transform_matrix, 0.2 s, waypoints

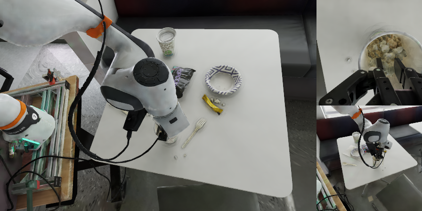R 552 -132 98, -1 0 -100, 38 92 0, 24. Camera 587 -370 733, -8 47 -88, 97 -14 -17
matrix: -0.924 0.382 -0.008 0.552 0.382 0.924 0.002 -0.132 0.009 -0.001 -1.000 0.098; gripper: 0.024

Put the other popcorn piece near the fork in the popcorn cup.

matrix: -0.924 0.383 -0.005 0.550 0.383 0.924 0.006 -0.130 0.007 0.004 -1.000 0.101
